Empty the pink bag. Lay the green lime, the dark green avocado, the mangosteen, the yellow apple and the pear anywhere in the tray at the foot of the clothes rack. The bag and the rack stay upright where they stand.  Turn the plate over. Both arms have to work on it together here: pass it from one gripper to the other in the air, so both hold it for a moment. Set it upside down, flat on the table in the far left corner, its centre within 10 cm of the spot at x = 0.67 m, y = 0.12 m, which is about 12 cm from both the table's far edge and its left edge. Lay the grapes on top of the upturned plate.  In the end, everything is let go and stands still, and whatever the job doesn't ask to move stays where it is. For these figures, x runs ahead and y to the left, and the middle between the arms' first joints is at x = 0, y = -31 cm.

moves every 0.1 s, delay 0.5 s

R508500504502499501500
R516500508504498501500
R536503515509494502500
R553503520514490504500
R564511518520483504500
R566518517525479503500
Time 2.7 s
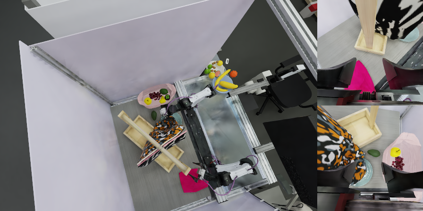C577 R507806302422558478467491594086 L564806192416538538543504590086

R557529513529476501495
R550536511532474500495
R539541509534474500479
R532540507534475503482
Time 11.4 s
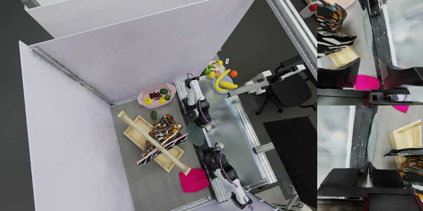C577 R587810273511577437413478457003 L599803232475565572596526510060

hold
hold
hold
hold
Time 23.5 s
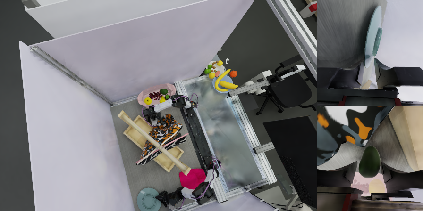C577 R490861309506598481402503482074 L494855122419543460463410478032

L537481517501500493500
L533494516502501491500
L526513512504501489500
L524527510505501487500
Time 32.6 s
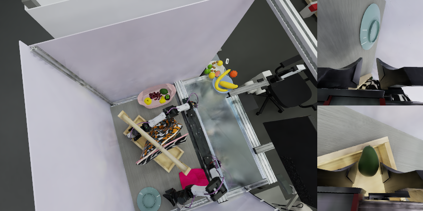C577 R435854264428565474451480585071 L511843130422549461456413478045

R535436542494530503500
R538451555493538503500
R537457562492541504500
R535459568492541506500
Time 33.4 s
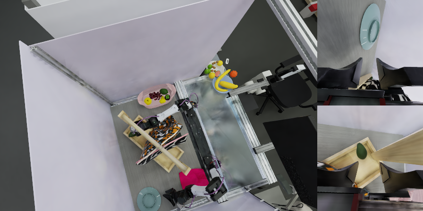C577 R448818276419558489475483595071 L511843130422549461456413478045

R526485591505518486500
R523498586507503477500
R518503578507490470500
R519510566504475468505
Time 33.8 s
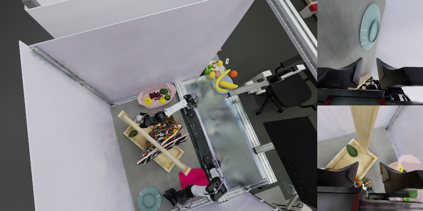C577 R459803294415552512508491599071 L511843130422549461456413478045

R520517557502465467505
R531533547500461470508
R540541541498461473500
R553545533499468479506
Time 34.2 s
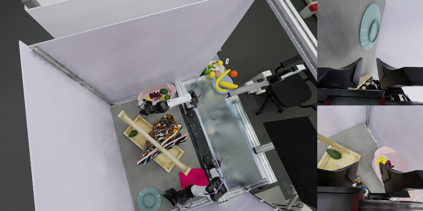C577 R466797323425559529526487596071 L511843130422549461456413478045

R562544527501474484500
R564536522503478487506
R558527521504479489500
R538540516503483492500
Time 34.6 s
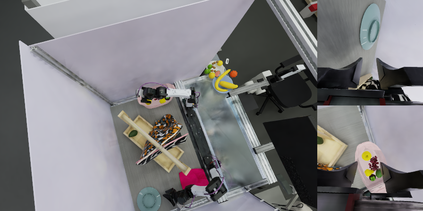C577 R472799346437576515502482598078 L511843130422549461456413478045

R526562511501486491500
R512573504500489493500
R498569502500492499500
R487550503501495504500
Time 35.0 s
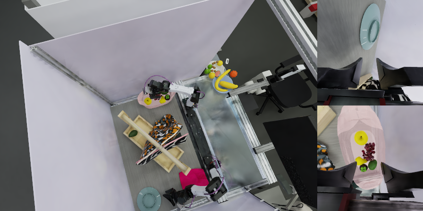C577 R491813357450587504480484597084 L511843130422549461456413478045

R484537504501497505500
R483520505500498505500
R486511504500498504500
R491507502
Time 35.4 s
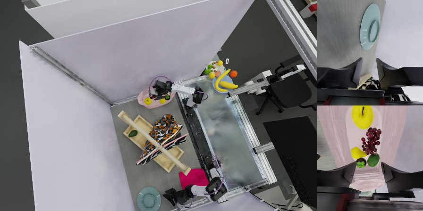C577 R504831359461592500468486594085 L511843130422549461456413478045

R495508500
R498509499498498498500
R499509499497498498500
R500508499498498498500
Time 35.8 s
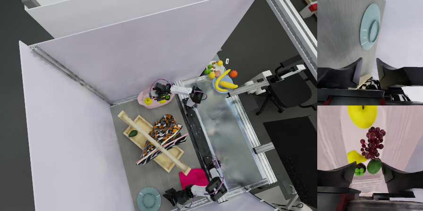C577 R502841360458591501466484593085 L511843130422549461456413478045

R499505499
hold
hold
hold
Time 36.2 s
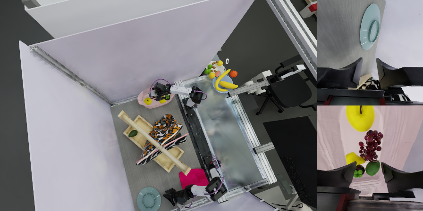C577 R500841360456590501466482592085 L511843130422549461456413478045

hold
hold
R501496499500506499500
R502493498500510498500
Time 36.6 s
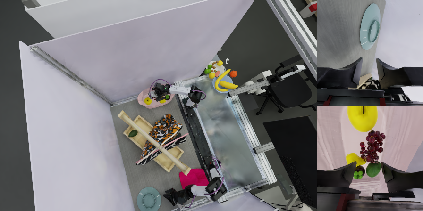C577 R500843360457590499464484592085 L511843130422549461456413478045

R503485496501522496500
R504478494502532494500
R505472491502541492500
R508471493503546492500
R513477494502550490500
R518482495503552488500
R519488494503552488500
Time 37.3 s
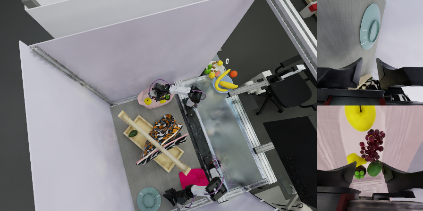C577 R500842359459591502472485595085 L511843130422549461456413478045

R520493494504552488500
R521500493505552488500
R521504493505552489500
R520508493506551489500
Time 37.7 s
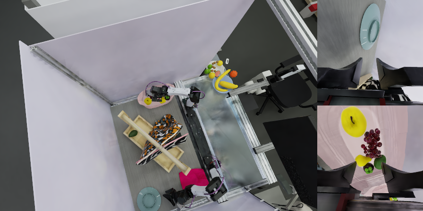C577 R499835356467593516506485599085 L511843130422549461456413478045

R519510493507551489500
R517513493508550489496
R516515492508549489495
R516511494508541491494
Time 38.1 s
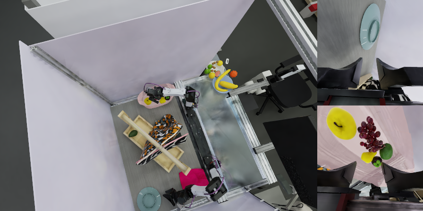C577 R501835353487596526547483587085 L511843130422549461456413478045

R515506496508533492500
R512497498507521495500
R510492500506513496500
R509490501505507496500
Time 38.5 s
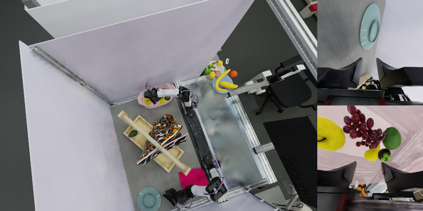C577 R504842350509596527578476558083 L511843130422549461456413478045

R509490502504504496500
R509490502504503496500
R509491502504502495500
R509492502503501495500
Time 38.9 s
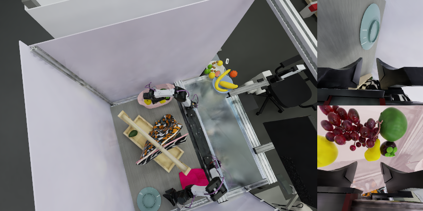C577 R506847348522594525590470532080 L511843130422549461456413478045

R508494502503500496500
R507497502502499496500
R505499502502499497500
R502500501
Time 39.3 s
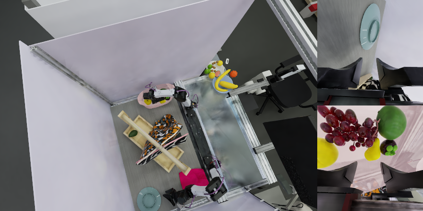C577 R507846347523594525591470528080 L511843130422549461456413478045

hold
hold
hold
hold
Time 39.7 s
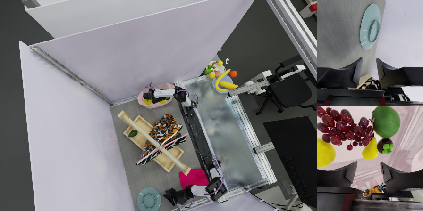C577 R508844348527593527591466526080 L511843130422549461456413478045

R500507499
R501514498
R504527498
R509539499
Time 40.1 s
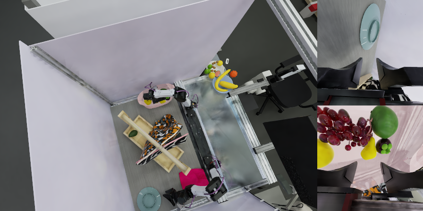C577 R509844348528592528590465526080 L511843130422549461456413478045

R510541501
R506537502
R500525503500501504500
R498516503500501504500
R498510503500501503500
R500507502
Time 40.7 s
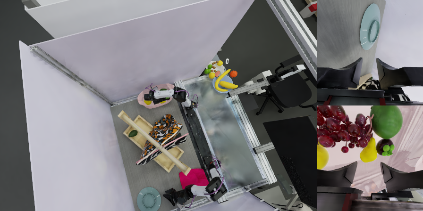C577 R512850347529591528589463527080 L511843130422549461456413478045

R502507502
R502505502
R501503501499500501460
R500501501499500501460
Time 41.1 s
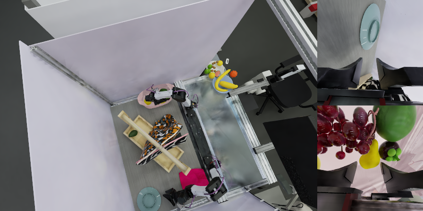C577 R512856347528592528590464527080 L511843130422549461456413478045

R500500500499500500460
R500499500499500500474
R500498499499499500474
R500498499499499500474
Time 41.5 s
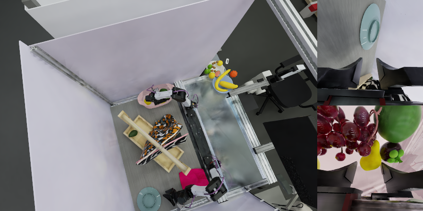C577 R512858347527592528590465527074 L511843130422549461456413478045

hold
hold
hold
hold
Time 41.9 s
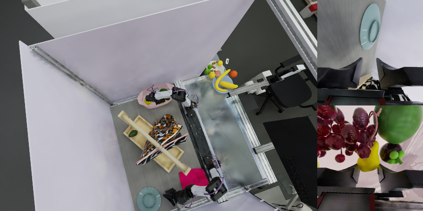C577 R512858348527592528590465526053 L511843130422549461456413478045

hold
hold
hold
R500495500
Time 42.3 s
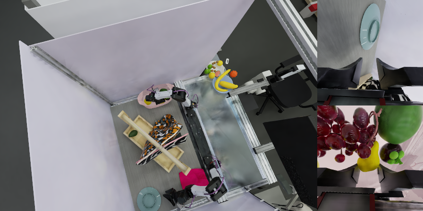C577 R512858348527592528590465527053 L511843130422549461456413478045

R500491500
R499479502
R498467503
R497450505
R498438506
R501429505502500503490
R505424503502500505490
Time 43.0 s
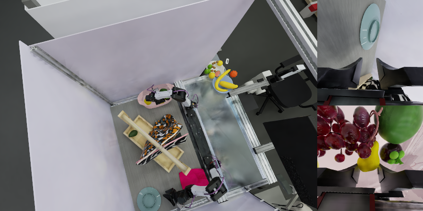C577 R513858347527592528590465527053 L511843130422549461456413478045

R509421500504499511490
R510418499505498517490
R504426488503491519490
R497435479501484519490
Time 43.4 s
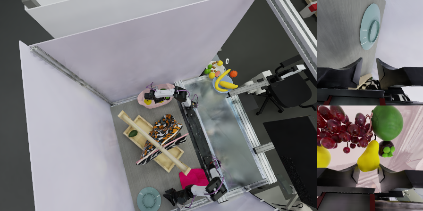C577 R509846349525593527591468527053 L511843130422549461456413478045

R485458460498473514490
R476478444495465510490
R470486433493463508490
R466484429491463509490
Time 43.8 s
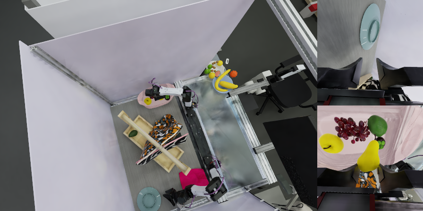C577 R509824349511595530595481526053 L511843130422549461456413478045

R460482427491465511490
R459484424491466511490
R461487422492466511490
R461487421493465512490
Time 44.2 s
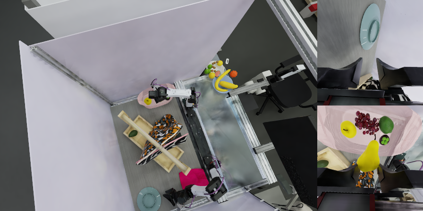C577 R506810338490596528587495549053 L511843130422549461456413478045

R461486425494463514490
R459484428495462517490
R457481435496460520490
R454479440498459522490
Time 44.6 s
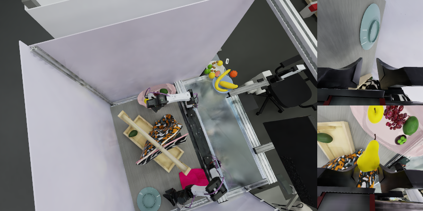C577 R497804316475596513564506576053 L511843130422549461456413478045

R449479443498458524490
R445481443497458525490
R445499440493461521490
R445514437490463517490
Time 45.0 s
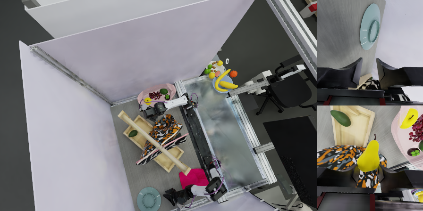C577 R487801295464593497532515593053 L511843130422549461456413478045

R454537436485471506490
R459549435480477499490
R471557439475486489490
R480557443473493482490
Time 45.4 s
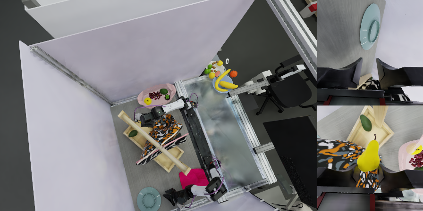C577 R475796281452586480493519598053 L511843130422549461456413478045

R489554449473499478490
R493551454475504476490
R493548460480505483490
R493548464484504489490
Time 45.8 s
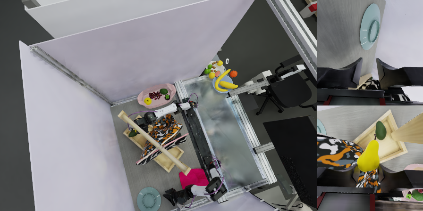C577 R464811267462583460469529591053 L511843130422549461456413478045

R492549468488502495490
R487547469490501500490
R486537472492501503490
R488527474493500504490
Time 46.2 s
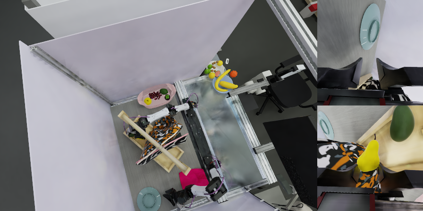C577 R463831255483581445478552583053 L511843130422549461456413478045

R492514477494499504490
R493506480494499504490
R495505484495499503490
R496505486495499502490
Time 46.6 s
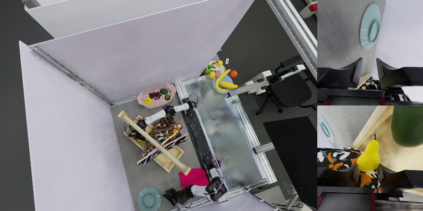C577 R463847251488579440488558580053 L511843130422549461456413478045

R498506486495499501490
R499506487496499501490
R499506488496499501490
R500505491
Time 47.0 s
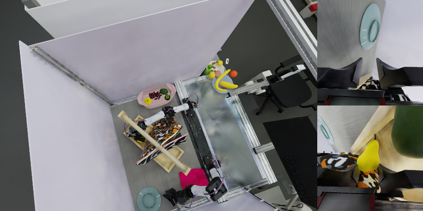C577 R461850248486578439487559579053 L511843130422549461456413478045

R500502494
R499499498
R498498499
R499498500
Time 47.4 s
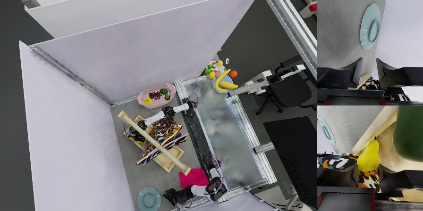C577 R460851247485577438486561578053 L511843130422549461456413478045

R499498500
hold
hold
hold
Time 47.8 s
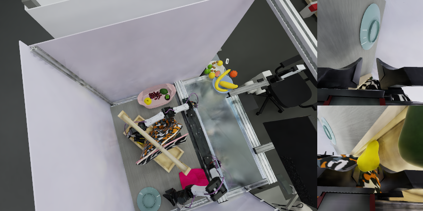C577 R460852245486575436485562577053 L511843130422549461456413478045

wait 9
R500498501500500500514
R500498501500500500513
R500498500500500500512
hold
hold
hold
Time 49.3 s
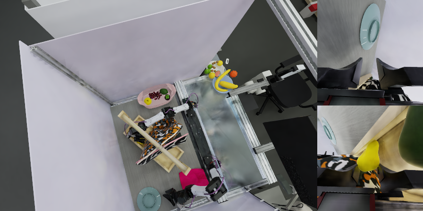C577 R460852244485575436485563577053 L511843130422549461456413478045

hold
R501495503
R502488505
R503471510
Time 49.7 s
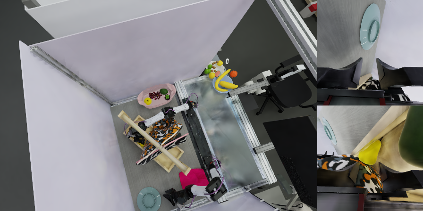C577 R460852244485575436485563576065 L511843130422549461456413478045

R504455515
R505437522502500504500
R505425526504500508500
R506416535510500518500
R504407540515501528500
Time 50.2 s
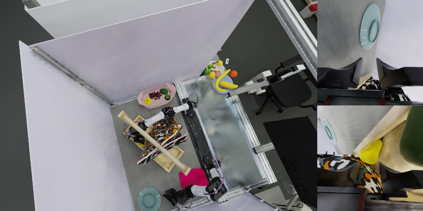C577 R460850244485575436485563576065 L511843130422549461456413478045

R507404546520501534500
R509407552522502537500
R516420558525501533500
R522434560527501528500
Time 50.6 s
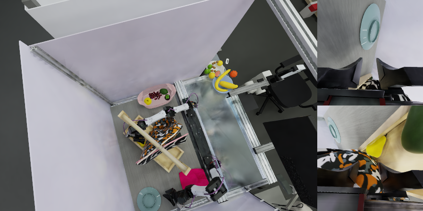C577 R461838247485576436484562577065 L511843130422549461456413478045

R529449563528497520500
R537460567529494513500
R544488573528489501500
R548508578525487492500
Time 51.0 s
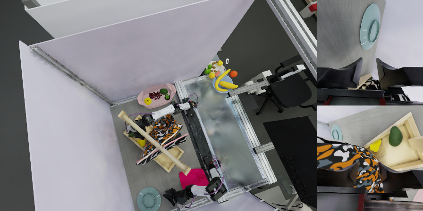C577 R462808258460574447469544584065 L511843130422549461456413478045

R544524585520489487507
R541533588516491483507
R534531584513495488512
R529525580511498493507
